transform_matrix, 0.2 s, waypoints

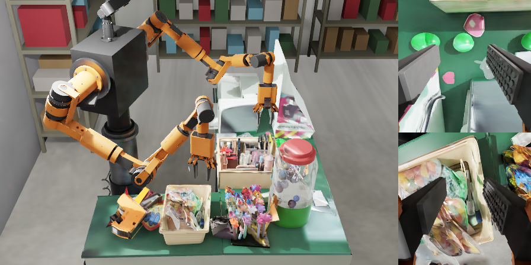R 461 -192 186, 0 0 -100, 100 4 0, 41. L 584 337 139, 2 -4 -100, -94 -34 -1, 51. Camera 918 -1473 1317, -28 77 -56, 94 34 0
right matrix: -0.037 0.999 -0.004 0.461 0.999 0.037 -0.003 -0.192 -0.003 -0.004 -1.000 0.186; gripper: 0.041
left matrix: 0.342 -0.940 0.022 0.584 -0.939 -0.342 -0.043 0.337 0.048 -0.006 -0.999 0.139; gripper: 0.051

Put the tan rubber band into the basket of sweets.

right matrix: -0.037 0.999 -0.003 0.461 0.999 0.037 -0.005 -0.192 -0.005 -0.004 -1.000 0.190; gripper: 0.045
left matrix: 0.341 -0.940 0.022 0.585 -0.939 -0.341 -0.042 0.337 0.048 -0.007 -0.999 0.138; gripper: 0.053
